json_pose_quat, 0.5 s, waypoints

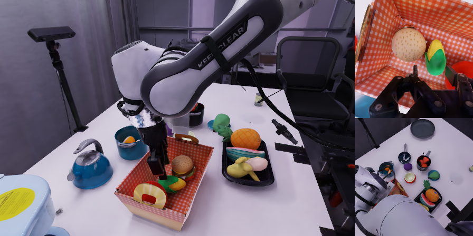R 675 99 73, -19 -5 -98, -24 97 0, 57. Camera 505 507 494, 26 -83 -50, -95 -30 -1
{"arm": {"position": [0.675, 0.099, 0.073], "rotation": [0.096, 0.121, -0.988, 0.014], "gripper": 0.057}}

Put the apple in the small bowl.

{"arm": {"position": [0.678, 0.103, 0.116], "rotation": [0.033, -0.087, -0.993, -0.077]}}
